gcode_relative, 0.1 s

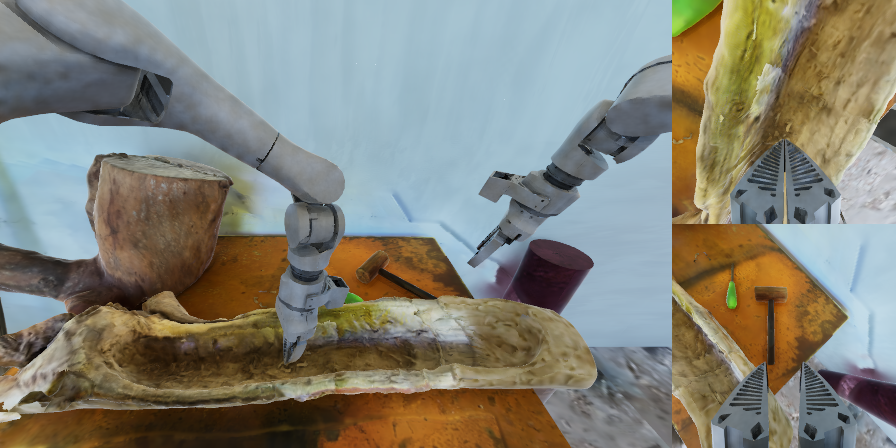R 380 -343 206, 31 17 -94, 74 -66 12, 60. L 202 121 55, -7 20 -98, -89 -45 -3, 0. Base. Camera -117 24 581, 87 -1 -50, -1 -100 1

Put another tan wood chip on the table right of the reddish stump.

T1 G91 G1 X0.0 Y0.0 Z0.0 A0.0 B0.0 C0.0 S60.4
T2 G91 G1 X-0.9 Y-1.0 Z-0.7 A0.9 B0.4 C0.4 S0.0
